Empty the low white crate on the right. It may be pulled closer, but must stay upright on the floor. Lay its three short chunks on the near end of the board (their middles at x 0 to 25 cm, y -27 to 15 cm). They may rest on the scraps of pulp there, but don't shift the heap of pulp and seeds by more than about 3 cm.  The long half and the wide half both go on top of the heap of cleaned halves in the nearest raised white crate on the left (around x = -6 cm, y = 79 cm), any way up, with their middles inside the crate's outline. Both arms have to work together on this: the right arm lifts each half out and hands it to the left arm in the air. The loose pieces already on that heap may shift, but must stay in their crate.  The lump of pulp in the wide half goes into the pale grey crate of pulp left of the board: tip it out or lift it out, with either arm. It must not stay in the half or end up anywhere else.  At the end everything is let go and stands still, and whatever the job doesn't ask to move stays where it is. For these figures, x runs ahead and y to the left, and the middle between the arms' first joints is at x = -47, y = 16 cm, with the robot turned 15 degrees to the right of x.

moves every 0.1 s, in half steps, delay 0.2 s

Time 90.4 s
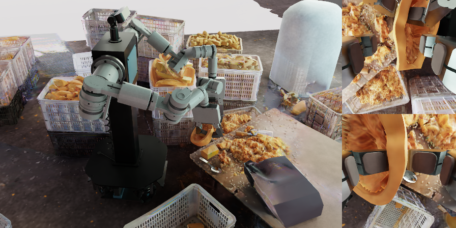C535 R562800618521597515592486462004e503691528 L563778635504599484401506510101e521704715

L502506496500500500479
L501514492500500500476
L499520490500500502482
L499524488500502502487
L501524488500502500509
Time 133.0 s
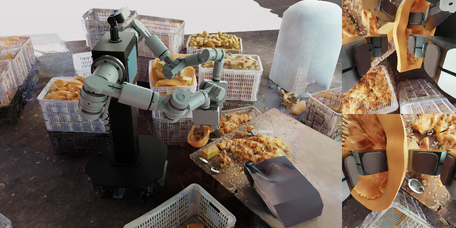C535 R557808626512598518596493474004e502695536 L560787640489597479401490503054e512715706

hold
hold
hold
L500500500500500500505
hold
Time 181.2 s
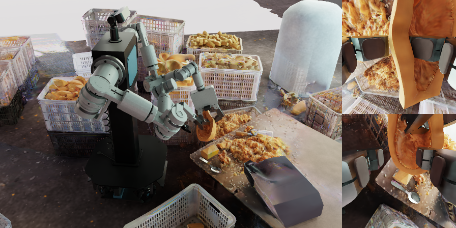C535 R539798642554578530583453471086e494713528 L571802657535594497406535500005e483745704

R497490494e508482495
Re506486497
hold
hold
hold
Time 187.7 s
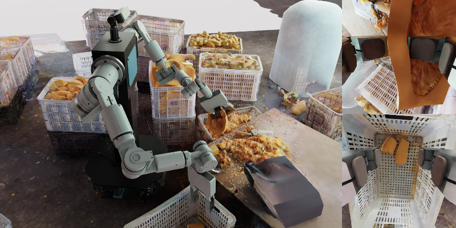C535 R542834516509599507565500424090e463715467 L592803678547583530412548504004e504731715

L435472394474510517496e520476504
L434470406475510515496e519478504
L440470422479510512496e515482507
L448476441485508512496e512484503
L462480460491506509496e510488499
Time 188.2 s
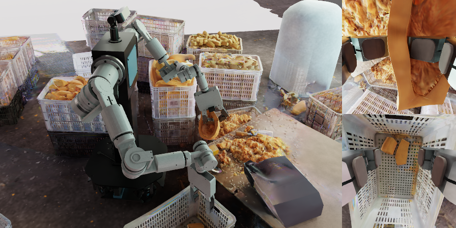C535 R542834516509599507565500424090e463715467 L574796650534594503406534503004e509725716

L480488478494504505496e504494500
L493494491e502498502
hold
hold
hold
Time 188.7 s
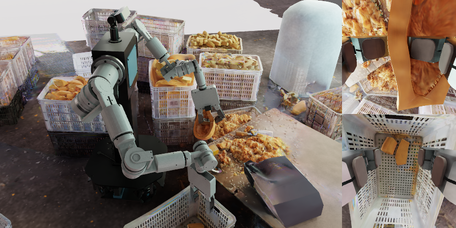C535 R542834516509599507565500424090e465715469 L569794645530595498405530505004e511723716

hold
R514482543506496497500e513502511
R549436648518482494500e549504543
R572378756529468491500e589500584
R566336801535460490500e603488604
R534398681521474494500e561490566
R517404647515478492500e548486558
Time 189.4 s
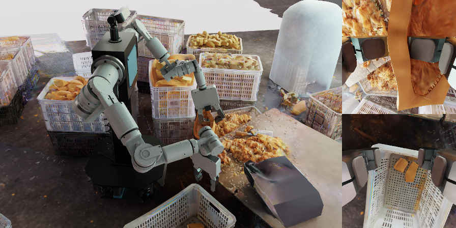C535 R552812561509596528579510440090e475715479 L569794645530595498405530505004e511723716

R503412632514478495500e544486554
R504446582510488497500e525490532
R503488514
hold
hold
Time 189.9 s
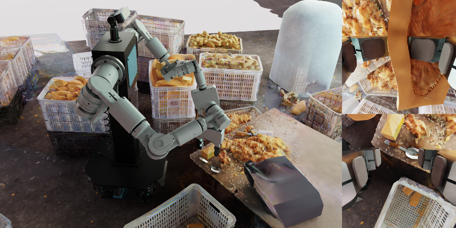C535 R555796585509592538586512451090e486712492 L569794645530595498405530505004e511723716

hold
R508490523500496496500e509496513
R529462588503486488500e533484549
R546430654504474480500e555468587
R545410688503468474500e561456610
R530412676504470476500e551454603
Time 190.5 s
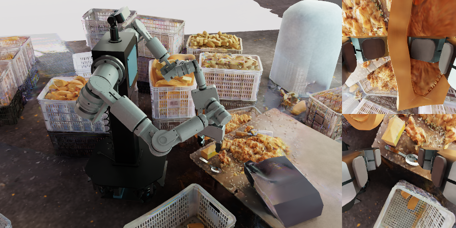C535 R560789601512591540591506459090e490709499 L569794645530595498405530505004e511723716

R512440619502480484500e529466571
R503474550499492492500e511486531
R501494508
hold
hold
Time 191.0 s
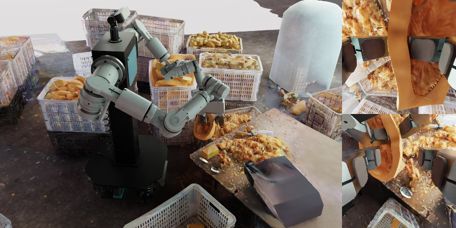C535 R564776627518588543596493474090e499702516 L569794645530595498405530505004e511723716

hold
R502508504500500500485
R503514506502500500485
R503518510502500500489
R503520510500500500489
R503522510500500500494
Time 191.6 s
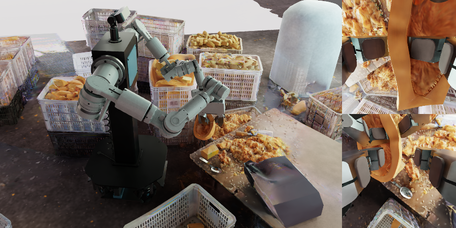C535 R565778627518588544596493473064e498703516 L569794645530595498405530505004e511723716

R501522512
R501522512500500500505
R503520512
R503520510
R503520510
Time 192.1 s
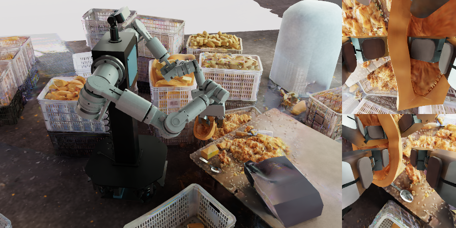C535 R566783630518588544596493473057e498705519 L569794645530595498405530505004e511723716

R501514508
R501510506
R503512506
R502510504
R500504502502500500479
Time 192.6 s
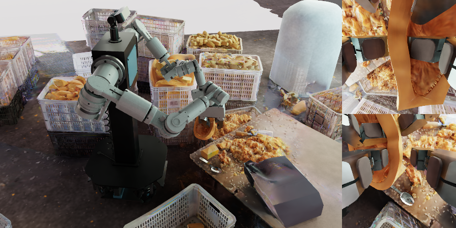C535 R566787632518588544596493473057e498707521 L569794646530595499405530504004e511723717

R500502500500500500478
R500500500500500500487
R500500500500500500489
R500506502500502500490
R503508506
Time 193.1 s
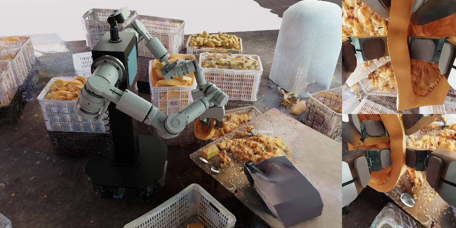C535 R565789632517588544596494474016e497708521 L569793644531595497405531505004e511723717

R502508504
R502506504
R500508504
R502508504
R502506504
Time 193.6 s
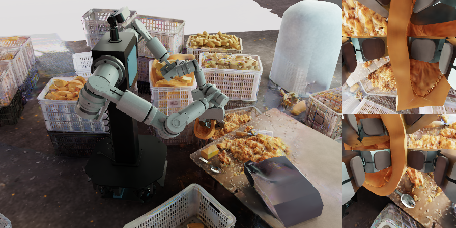C535 R566791633518588544596493474009e497708522 L570793645531595498405531505004e511723716

R500504504
R500504502500500500494
R502504502500500500491
R500506504500500500495
R502504504500500500495
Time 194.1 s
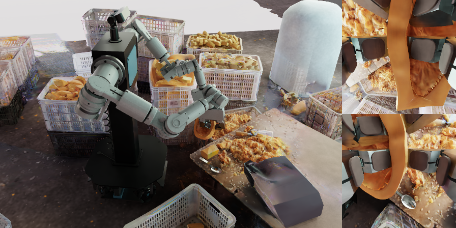C535 R566793634518588543596494473006e497709523 L570793644531595497405531504004e511723716

R502502502
R502502502
R502502504
hold
R500502502
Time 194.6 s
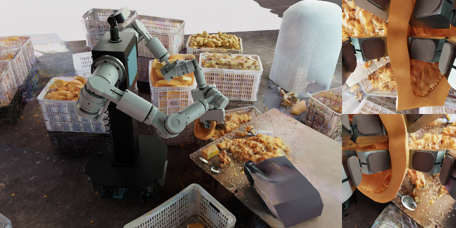C535 R567794634518588543596494473004e497709524 L570792644531595497405531504004e511723716

R500504502
R502504502
R502504502
R500504502
hold
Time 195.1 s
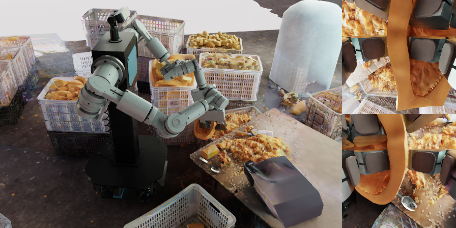C535 R567795635518588543596494473004e497709524 L569793644531595497405531504004e511723716

hold
hold
R502500502
hold
hold
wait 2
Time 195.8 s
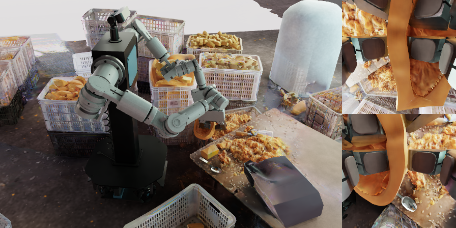C535 R567796635518588543596494473004e496710525 L569793644531595497405531504004e511723716

hold
L498498500500500500514
L498496500
L496490500500500500505e486512481
L494484503500500500491e484516478
L492482499
L494480499
L494478499500500500515
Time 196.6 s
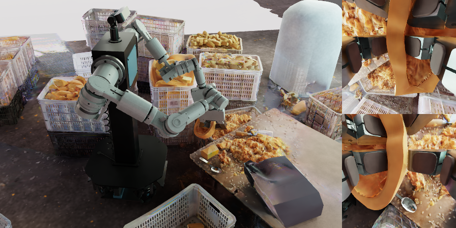C535 R567794637518588544596493473004e497710525 L568791646530595499405530504011e509724714

L494474497500500500515
L492472497500500500519e494500482
L492474499500500498515e494502482
L489474495498500500532
L490474499500500500528
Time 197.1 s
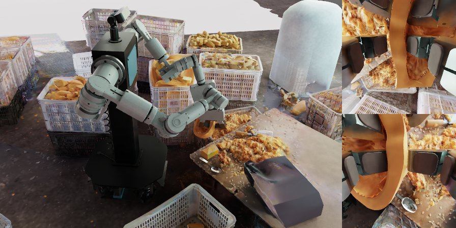C535 R567796635518588543596494473004e497710525 L567783646531595498405531504036e509723711

L492474499500500500533
L494472499500500500524
L494472499500500500523
L492472497498500500514
L496484498498500500505
